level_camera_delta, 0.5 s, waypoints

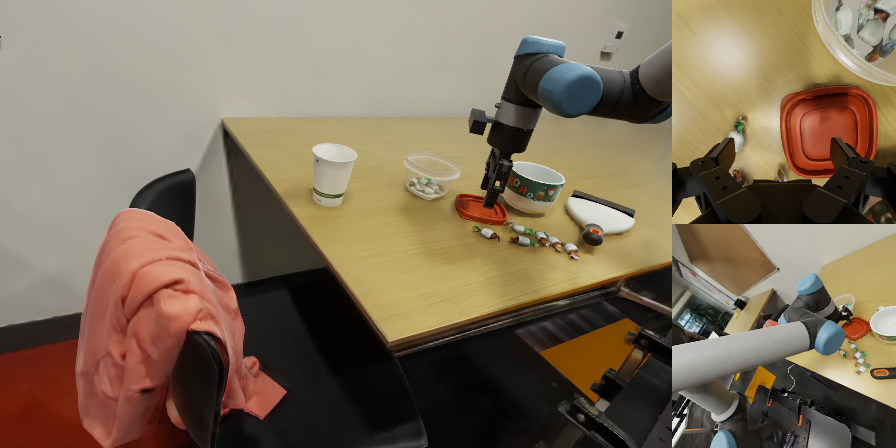R 368 356 801, 0 100 0, 24 0 97, 85. Camera 419, 8 50 86, 99 -15 0

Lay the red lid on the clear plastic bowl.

R515525506500488500500
